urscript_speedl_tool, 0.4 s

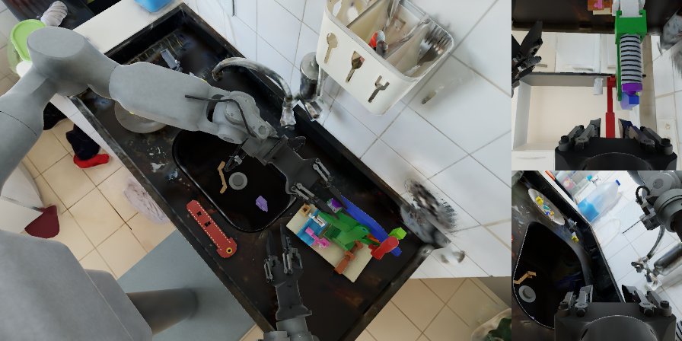R 50 748 113, -15 18 97, 58 -78 23, 46. L 171 619 138, 73 26 -63, 66 -1 75, 28. Camera 1080, 0 94 34, 100 0 0

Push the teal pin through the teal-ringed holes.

speedl(in_tool([0.000, 0.000, 0.000, 0.00, 0.00, 0.00]), a=5) # right
rq_move(120) # right
speedl(in_tool([0.033, -0.100, -0.045, 0.06, 0.27, 0.12]), a=5) # left
rq_move(175) # left
